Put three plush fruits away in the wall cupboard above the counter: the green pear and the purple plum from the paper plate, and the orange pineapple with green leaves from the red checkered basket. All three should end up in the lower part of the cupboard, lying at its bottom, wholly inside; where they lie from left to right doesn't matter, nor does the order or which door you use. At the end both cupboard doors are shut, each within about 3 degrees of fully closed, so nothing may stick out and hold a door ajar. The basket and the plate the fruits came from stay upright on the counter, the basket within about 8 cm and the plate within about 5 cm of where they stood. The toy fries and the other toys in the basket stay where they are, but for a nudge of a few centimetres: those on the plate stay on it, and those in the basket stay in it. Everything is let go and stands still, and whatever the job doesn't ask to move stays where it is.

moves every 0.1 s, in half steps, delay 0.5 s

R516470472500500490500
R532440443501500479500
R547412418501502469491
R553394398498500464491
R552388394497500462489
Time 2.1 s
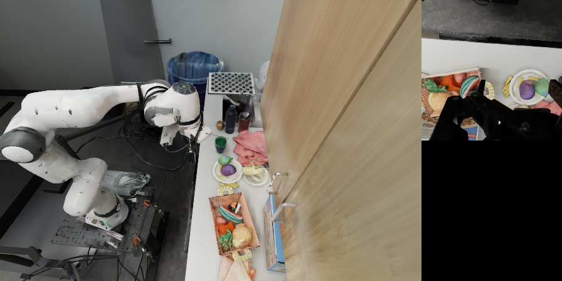C550 R480680380500600499497501600088e361616357

R551390398496498462500
R551392400496498462492
R553394400496500462500
R553396400496500464492
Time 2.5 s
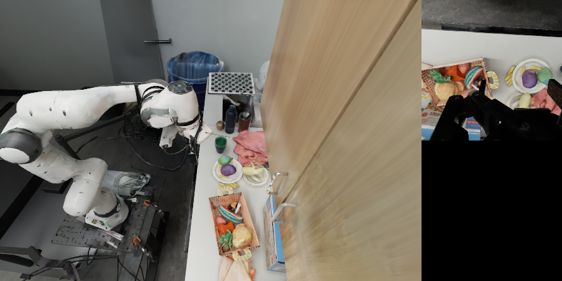C550 R485673374509600501498499600083e359616356

R553396400496500464495
R555396399496498464492
R556394401498498464500
R556394403498498464493
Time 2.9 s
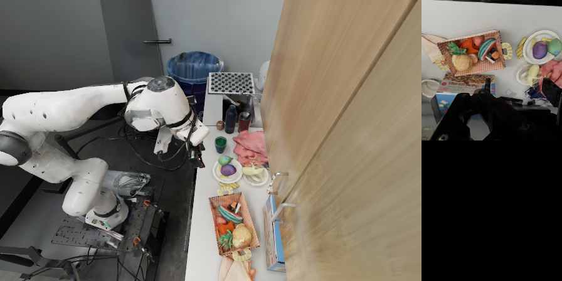C550 R493658359529596501499499600073e355617355

R557392407500498463500
R561394408500498463492
R563394408500498463495
R565394407500498463492
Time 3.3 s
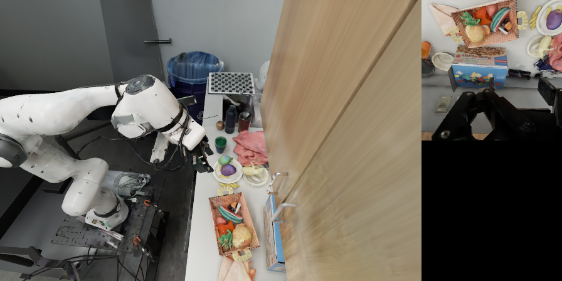C550 R501643344547588500501500600064e354617354

R567394405500498465500
R567392405500498465492
R569390407498498466500
R553420437498498474500
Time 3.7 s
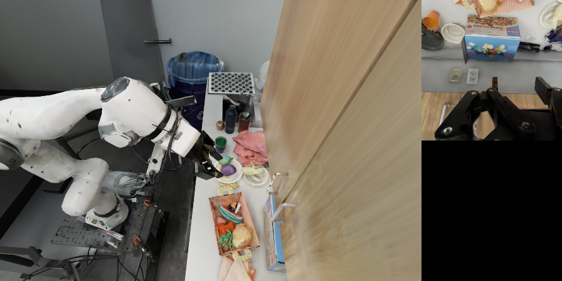C550 R508627330563578499502500600055e355617352

R540450466498496484500
R526474490498496492500
R518482500499496494500
R513484501499496496500
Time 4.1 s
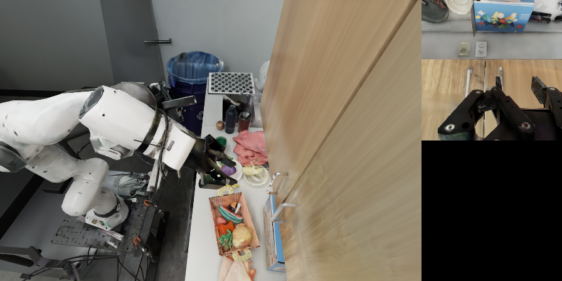C550 R515613316576565499503499600046e360616349

R510486500
R508488498
R505494497
R504498499
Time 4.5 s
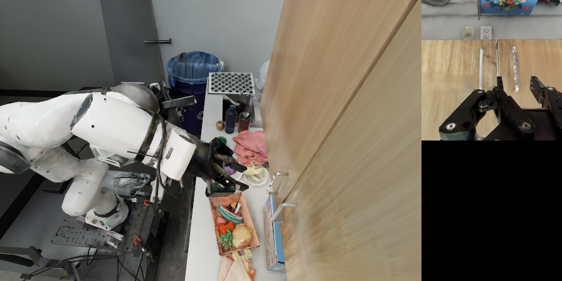C550 R520607309580559498503499600044e364616348

hold
hold
hold
hold
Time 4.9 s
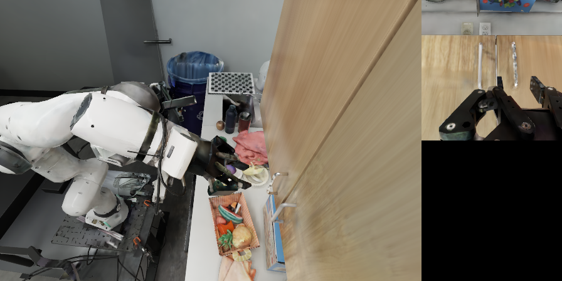C550 R521605310581558499502499600044e365616348

hold
hold
hold
hold
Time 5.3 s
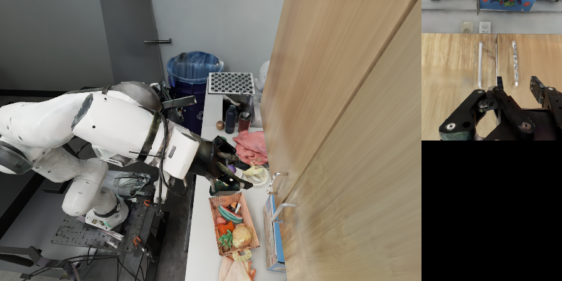C550 R521605310582558499501499600044e366616348

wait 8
R518518506
R540536512
R561554517
R580564517
R583560514497500497496
R578554509
R566540503497502497495
R555530500
R545516500
R537508500
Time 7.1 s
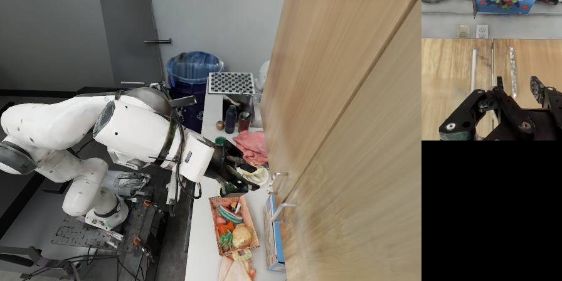C550 R528612312580559500501499600044e370616347

R529500500499500494500
R522496499499500494500
R518492500
R516492498
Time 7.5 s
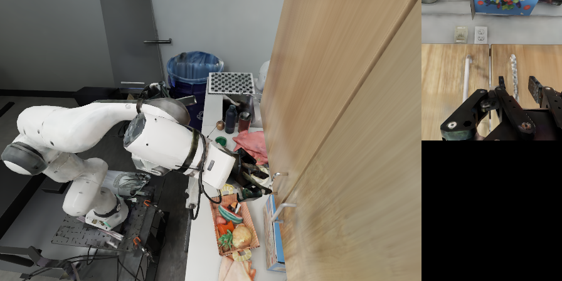C550 R536620313580560500501499600040e376616347

R516494498497500495460
R514496499497500497460
R510500500500500498463
R506500501500500498473
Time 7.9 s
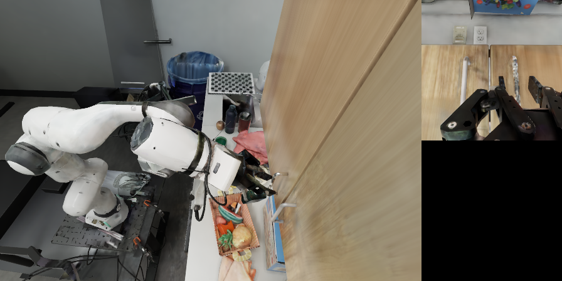C550 R539621313580560500501499600040e378617347

R502498500500500500482
R500498498500500500491
R472498502500506500491
R442498507500510500491
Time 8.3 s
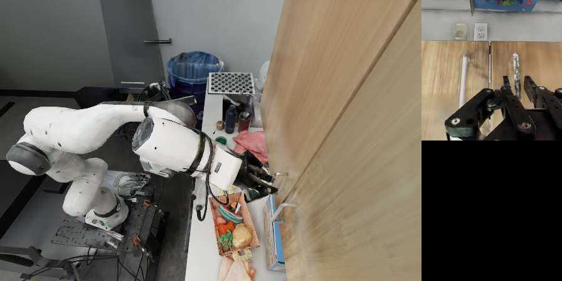C550 R540620313581558500501499600022e379617347

R399498517500518500491
R358498526500524500491
R329498541500526500491
R311498553500528500491
R308498566500528500491
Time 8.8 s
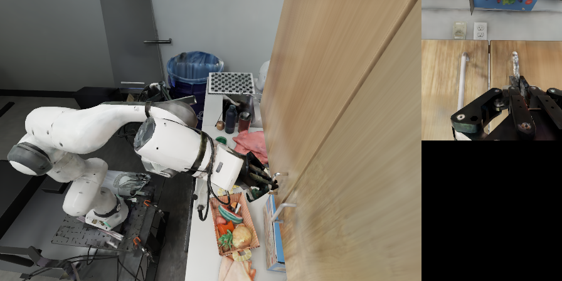C550 R541620313582558500501499600009e378617348

R310498576500528498491
R317498586500528498491
R325496595500528498491
R333496605497530497491
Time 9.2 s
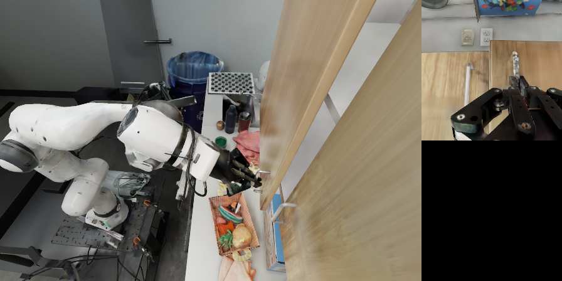C550 R528620315581559491511500599009e366616350

R343496611497530497491
R353496619497530495491
R364496623497530495491
R375496629497530495491
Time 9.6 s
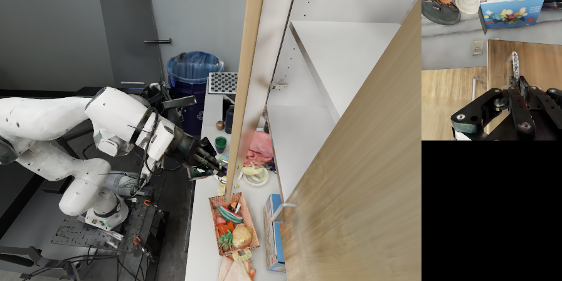C550 R505620324578559482523499597009e344620359

R386496632496530493491
R399496634496530493491
R410496635498530492491
R422496635498530492491
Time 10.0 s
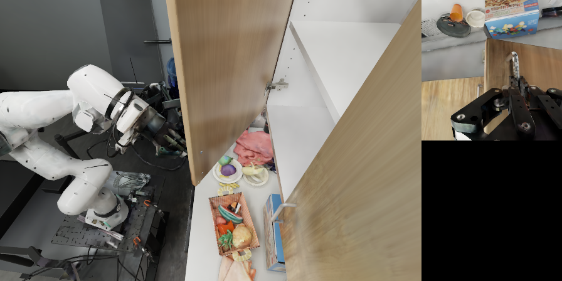C550 R484620338574560472536500593009e327629371

R432496634499532494491
R442496634501532496491
R450496634502532498491
R461496636503532497491
